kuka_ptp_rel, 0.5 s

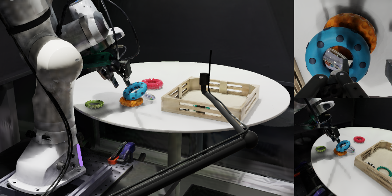R joints -28 -22 35 -169 -30 170 36, 407 15 72, 37 -24 -90, 5 97 -24, 51. Camera -813 -697 503, 85 42 -32, 45 -89 0

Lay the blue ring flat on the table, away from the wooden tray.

PTP_REL {A1 -15.02, A2 3.85, A3 12.00, A4 2.55, A5 -9.56, A6 3.54, A7 7.46}
GRIP(51.3)
